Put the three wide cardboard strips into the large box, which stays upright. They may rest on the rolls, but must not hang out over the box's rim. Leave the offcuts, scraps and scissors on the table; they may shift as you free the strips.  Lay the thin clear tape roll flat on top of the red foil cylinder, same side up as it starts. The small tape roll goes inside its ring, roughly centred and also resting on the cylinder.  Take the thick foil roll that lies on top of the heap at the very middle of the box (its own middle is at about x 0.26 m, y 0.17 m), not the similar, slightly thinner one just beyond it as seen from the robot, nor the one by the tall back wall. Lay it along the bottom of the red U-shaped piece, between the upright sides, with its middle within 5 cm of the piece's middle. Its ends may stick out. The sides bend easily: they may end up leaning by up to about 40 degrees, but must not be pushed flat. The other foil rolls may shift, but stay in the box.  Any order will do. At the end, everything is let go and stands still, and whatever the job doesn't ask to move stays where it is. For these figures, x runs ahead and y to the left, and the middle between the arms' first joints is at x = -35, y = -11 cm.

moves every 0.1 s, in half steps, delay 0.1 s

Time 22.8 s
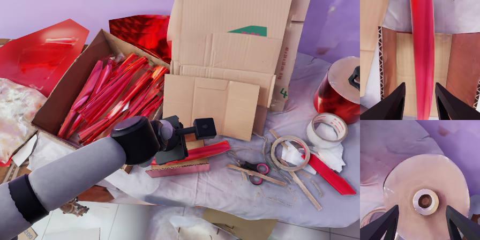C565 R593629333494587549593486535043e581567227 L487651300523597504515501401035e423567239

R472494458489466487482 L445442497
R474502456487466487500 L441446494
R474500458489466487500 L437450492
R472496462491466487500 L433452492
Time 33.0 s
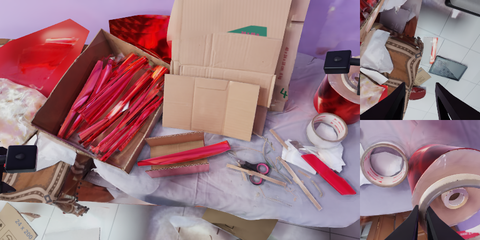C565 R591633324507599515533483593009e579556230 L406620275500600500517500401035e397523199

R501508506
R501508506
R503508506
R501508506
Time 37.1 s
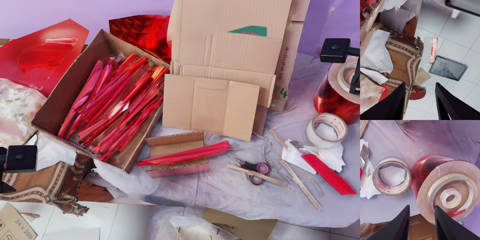C565 R581625323501598521545481587029e583555227 L406620275500600500517500401035e397523199

R442528461500520516500
R446530461499520514500
R445528467501520514500
R447538473504520516500
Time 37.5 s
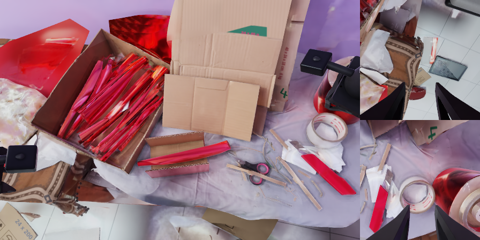C565 R568631315493597522558486580029e585560223 L406620275500600500517500401035e397523199

R454546478504522516500
R456554476500522516500
R458564482500520516500
R457566492502520518500
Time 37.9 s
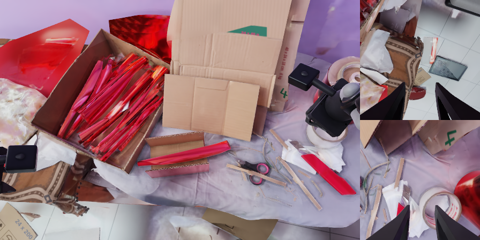C565 R562640312487596526572491569029e585570221 L406620275500600500517500401035e397523199

R463564491502518516500
R475544490499512510500
R482534496501508508500
R486530501501508506500
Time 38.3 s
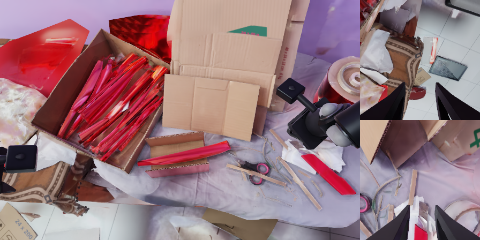C565 R556650311482594528578496562029e582580219 L406620275500600500517500401035e397523199

R486526503501508506500
R484530498501506506500
R490524499500504504500
R492518499500504504500
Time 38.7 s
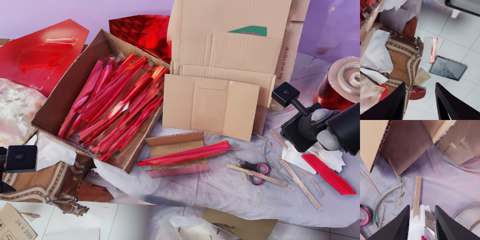C565 R553655311481594530581498559029e579584219 L406620275500600500517500401035e397523199

R494512503
R494510501
R494510503500502502500
R498510502500504502500
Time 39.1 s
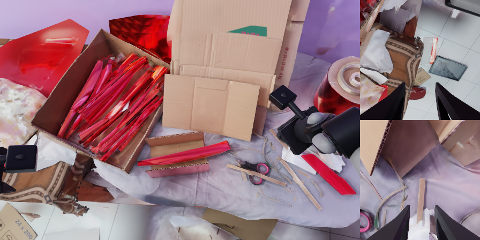C565 R552657311480593530581499558029e578586219 L406620275500600500517500401035e397523199

R498510502
R498508500
R500506500
R502502502
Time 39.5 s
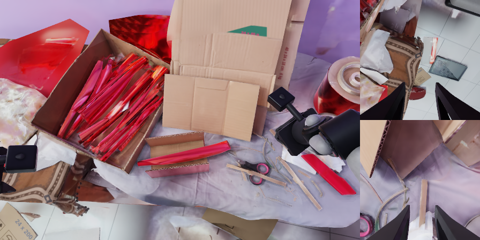C565 R551659310480593530582499557029e577587219 L406620275500600500517500401035e397523199

hold
hold
hold
hold
hold
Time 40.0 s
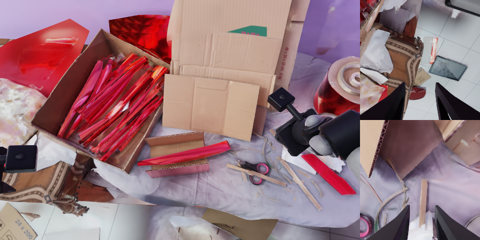C565 R551659311480593530582499557029e577587219 L406620275500600500517500401035e397523199

hold
R498504502500502502500
R498508502
R498512500500504500500
R498510496
R496510496
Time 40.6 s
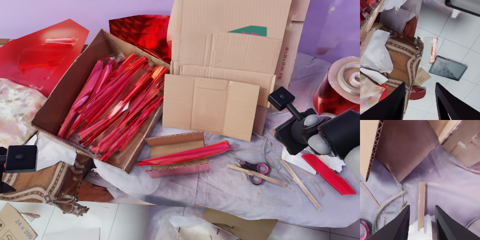C565 R551660311480593532583499555029e576588219 L406620275500600500517500401035e397523199

R498512498500504500500
R498514498
R498512496
R498510498
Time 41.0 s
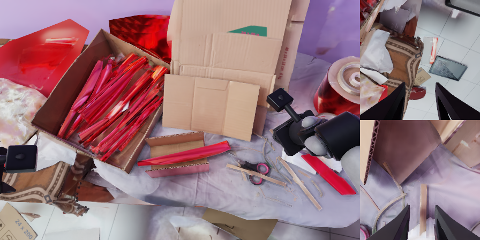C565 R551662311480593532585500553029e575589219 L406620275500600500517500401035e397523199

R498510502500502500500
R496510502
R498508500500502500500
R498510500
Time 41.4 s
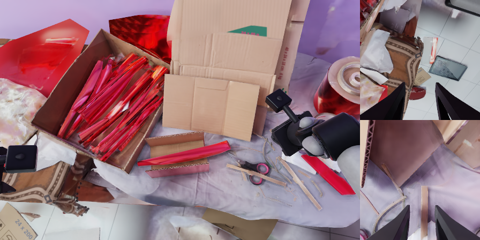C565 R550663312480593532585500552029e574590219 L406620275500600500517500401035e397523199

R498512502
R498512502
R498506502
R498504500
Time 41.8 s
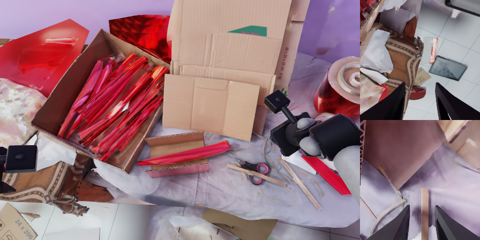C565 R550665312480593532585500552029e573590220 L406620275500600500517500401035e397523199

R500504500
R500506500
R500506498
R500506498
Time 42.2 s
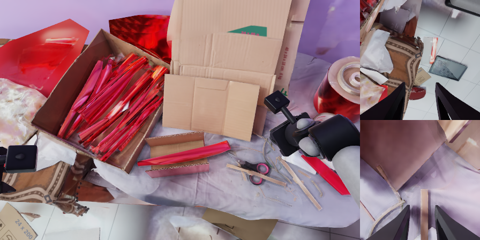C565 R550666313481593532585500552029e572590220 L406620275500600500517500401035e397523199

R498508498
R500510498
R498510496
R500500500
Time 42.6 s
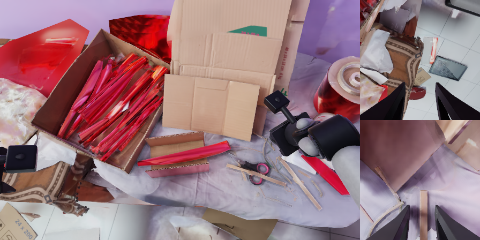C565 R550666313481592533586500552030e572590220 L406620275500600500517500401035e397523199

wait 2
R500502496
R500500496
R499498494
R500496498
R500500496500500500469
R498500498500500500470
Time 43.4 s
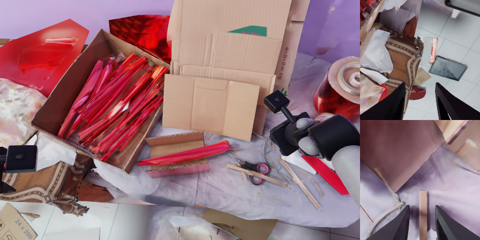C565 R550666313481592533586500552016e572591220 L406620275500600500517500401035e397523199

R496498498500500500484
R498500496500500500493
R500500498500500500493
R500500498500500500493
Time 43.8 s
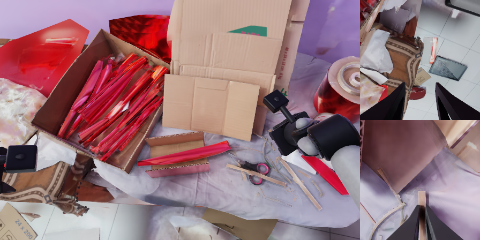C565 R549666313480592533585500552007e572591220 L406620275500600500517500401035e397523199

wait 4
R500486498
R497474494
R493452493
R493440489
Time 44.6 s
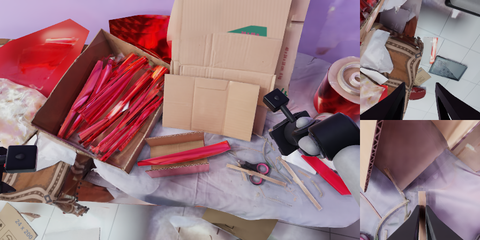C565 R549662312481592533585499552007e574590219 L406620275500600500517500401035e397523199

R486422483504494502493
R482410480506490503493
R461414474508490503493
R445422469508492501493
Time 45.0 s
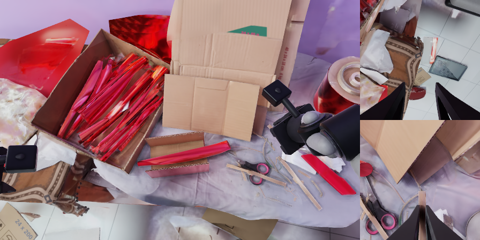C565 R544643308478591536583498556007e579588216 L406620275500600500517500401035e397523199

R429456469504490504493
R427484475502492504493
R428494479504494504493
R446500481500494504493
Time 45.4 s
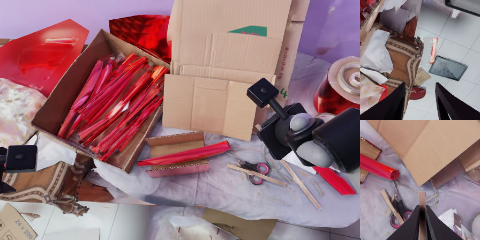C565 R531637303475589538580497560007e578590214 L406620275500600500517500401035e397523199

R445498489502494504493e489502509
R437498492504494502493e481502514
R423496493504490502493
R448494499504494504493
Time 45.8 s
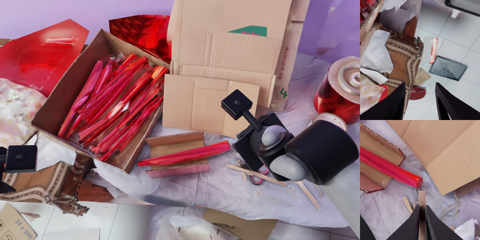C565 R521637299472588538577497563007e575593215 L406620275500600500517500401035e397523199

R450494505504496504493
R438498506504494502493
R424498505504492502493
R444496503504494502493
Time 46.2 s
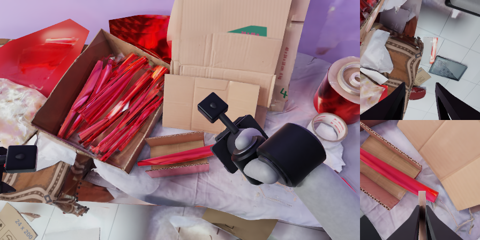C565 R507638298469587537574498567007e569595218 L406620275500600500517500401035e397523199

R451492515506496501493
R439494518506494501493e471488529
R425498515506492501493e463488532
R445488515504494504493
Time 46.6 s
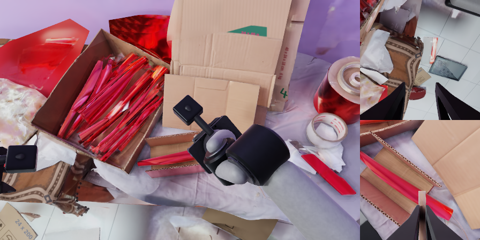C565 R496638300467586539572496570007e562595221 L406620275500600500517500401035e397523199

R447488517504494504493
R437492518506494501493
R425498515506492501493
R441490512506494503493
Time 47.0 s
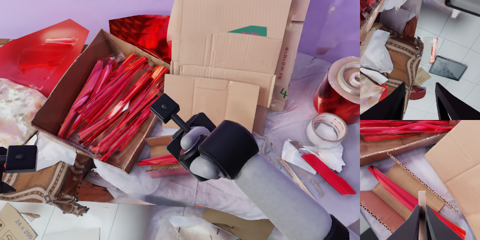C565 R486638302465585540569495572007e557594225 L406620275500600500517500401035e397523199

R449488515506494503493
R437492518506494501493
R427498515504492502493
R441488512504494504493
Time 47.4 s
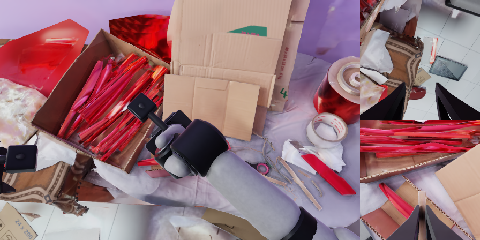C565 R473638305462583541566494574007e548593229 L406620275500600500517500401035e397523199

R448490519506494501493
R436500522506492501493
R425506519504490502493
R441492512504492504493
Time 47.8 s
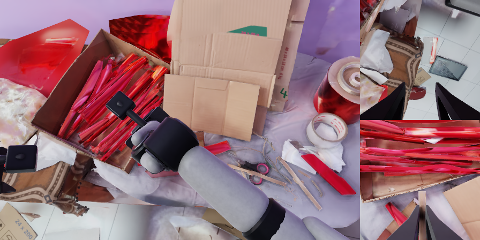C565 R462639309461582542564491577007e539590232 L406620275500600500517500401035e397523199

R448496521504494504493
R441512532504492504493
R441522532504492502493
R450500521504492504493
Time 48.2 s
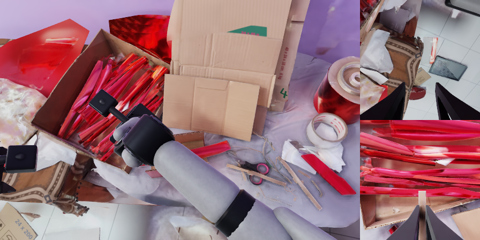C565 R453643314458580542561490579007e530586235 L406620275500600500517500401035e397523199

R458496520502494504493
R468506525
R474510521502496502493
R471502517
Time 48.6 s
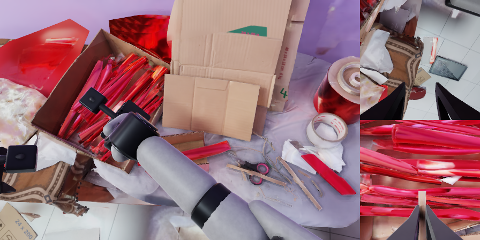C565 R447645317457579543559489580007e522581237 L406620275500600500517500401035e397523199

R475500514
R481500512
R481496510
R485496508
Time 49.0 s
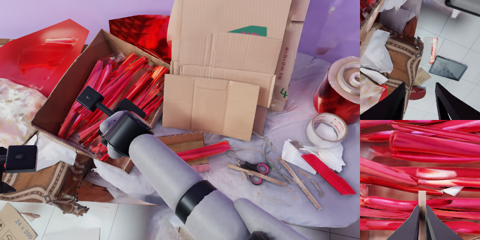C565 R445647320456579543559489580007e517577238 L406620275500600500517500401035e397523199

R484496506
R484498506502496502493
R486498505
R486498503
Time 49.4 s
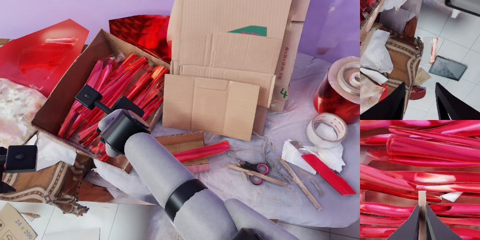C565 R443647322456578544558488580007e513574239 L406620275500600500517500401035e397523199

R488498499
R487498495498496502515e496510496
R491502495498498502515e498512496
R494500497498498502512
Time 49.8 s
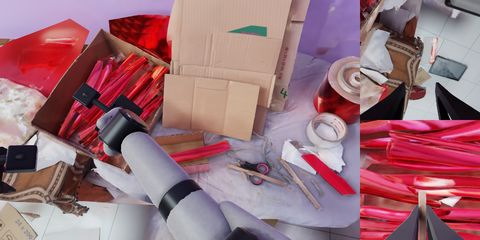C565 R442647322455578543557488581019e511573239 L406620275500600500517500401035e397523199

hold
hold
hold
hold
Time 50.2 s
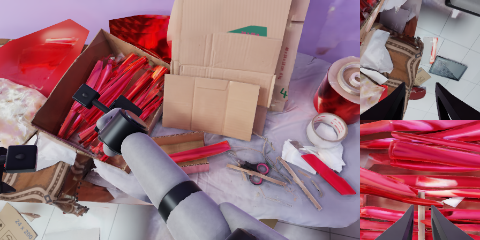C565 R442647322455578543557489581020e511574238 L406620275500600500517500401035e397523199

hold
hold
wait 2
R507490491
R515482485
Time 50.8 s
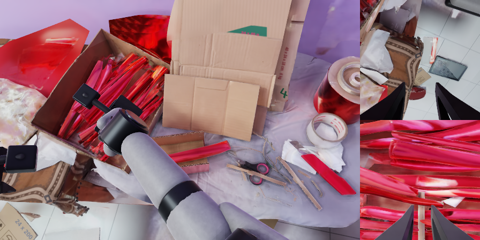C565 R440646320452578541556492582020e514575238 L406620275500600500517500401035e397523199

R540472482502504496510
R562474478497508492510
R567484467493508491506
R569482469493508491500
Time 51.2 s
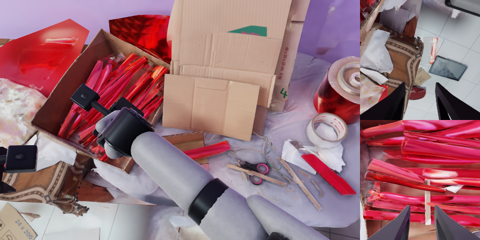C565 R448639315456580541559492580029e526581238 L406620275500600500517500401035e397523199

R563486470493508493500
R566496472491508493500
R570502471491508493500
R576504471491508493500
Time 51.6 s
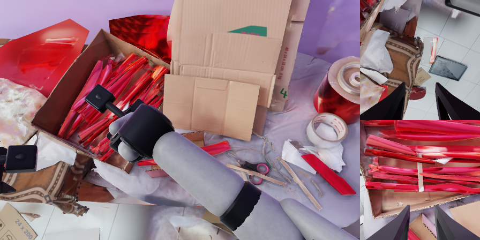C565 R460636309461584538562493578029e536585236 L406620275500600500517500401035e397523199

R553506483493506495500
R551508485493506495500
R562506476491508493500
R572502475491508495500
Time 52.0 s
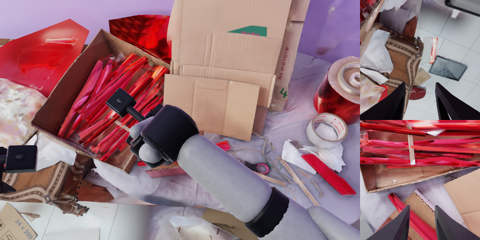C565 R471635305466587536565494576029e544588234 L406620275500600500517500401035e397523199

R553512485493506495500
R551512483491506495500
R560506476489508495500
R570500477491508495500
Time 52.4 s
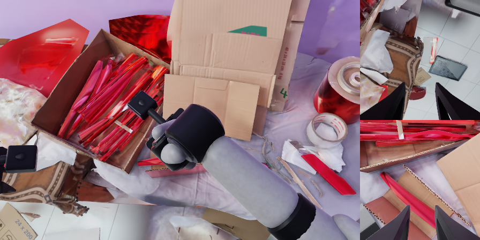C565 R482636302470590532568497573029e550590231 L406620275500600500517500401035e397523199

R553512483493506493500
R550512479493506493500
R560506476491506495500
R568502477491508495500
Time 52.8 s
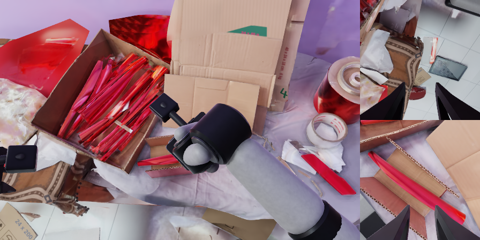C565 R494636298475592529571498570029e556592228 L406620275500600500517500401035e397523199

R553510483493506495500
R546510477491504495500
R558504476491506495500
R574502475491508493500
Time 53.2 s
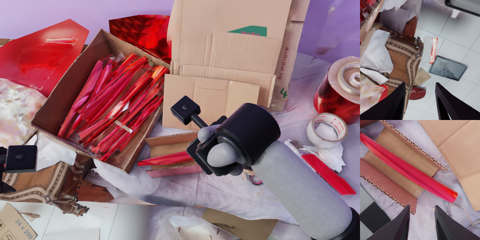C565 R505637295479595524574500567029e562592225 L406620275500600500517500401035e397523199

R555506485493506493500
R551502485495506494500
R561498484493506495500
R578502478491508491500
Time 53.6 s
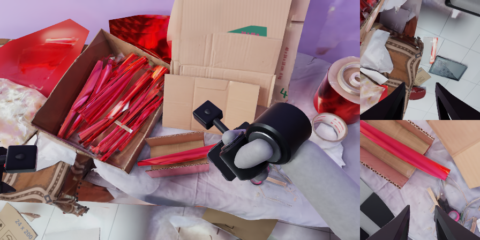C565 R515638290482596519577502564029e569590222 L406620275500600500517500401035e397523199

R557500488495506492500
R553500489495506492500
R560500480493506493500
R572496479493508491500
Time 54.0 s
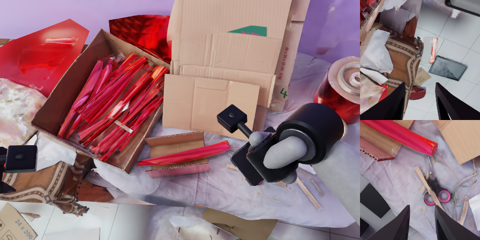C565 R527639287486598515580502560029e576587220 L406620275500600500517500401035e397523199

R555498487495508492500
R549504487495506492500
R559510482491508493500
R568514479491508493500
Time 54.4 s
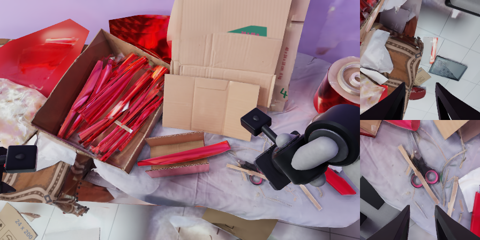C565 R538641283490599510582502557029e582583217 L406620275500600500517500401035e397523199

R553508489495506492500
R545522490493506495500
R547538489491506495500e520456502
R555542489491508493500e520450504
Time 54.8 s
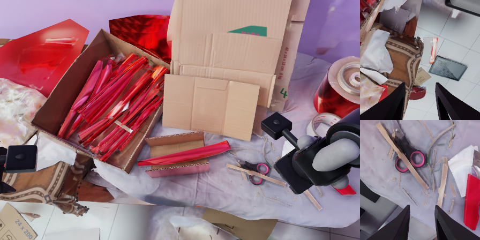C565 R548645281494600506585502553029e586579215 L406620275500600500517500401035e397523199

R549524491495506492500
R530520501498504496500
R522528500
R520532496496502498500e499484508
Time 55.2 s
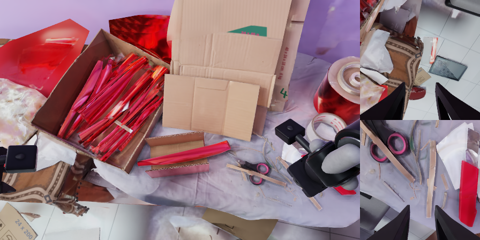C565 R557651280498600503587500550029e588573216 L406620275500600500517500401035e397523199

R511526493496502498500e497482508
R514514501
R508510503
R506512497498502498500
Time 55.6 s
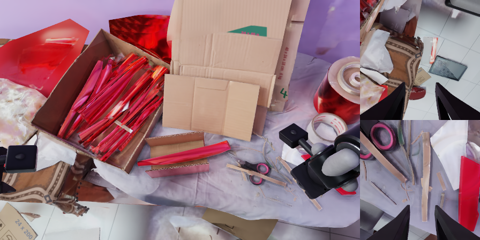C565 R559655280499600502587500549029e587571217 L406620275500600500517500401035e397523199

R508514495
R504512498e497486508
R506512497e497484508
R506506499
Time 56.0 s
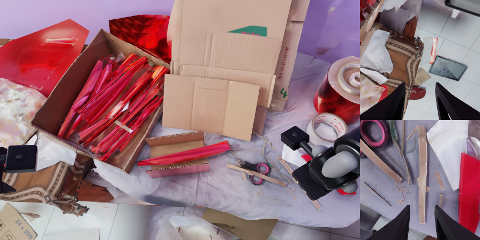C565 R561659278501600500587499549029e587571217 L406620275500600500517500401035e397523199

R504502504
R502502502
hold
hold
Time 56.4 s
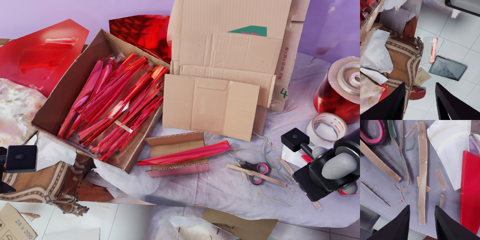C565 R561659279500600500588500548029e587570218 L406620275500600500517500401035e397523199

hold
hold
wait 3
R500504498
R500508496
